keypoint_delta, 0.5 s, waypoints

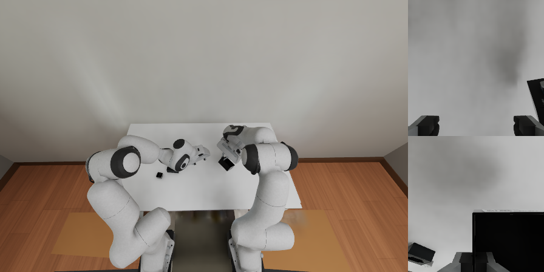R 169 1036 622, -53 76 -38, 67 9 -74, 2. L -6 995 569, 41 90 13, 87 -43 23, 68. Camera 1154, 2 78 62, 100 -2 0

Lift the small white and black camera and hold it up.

R483479410587550537590549558 L333533470451546452423497501
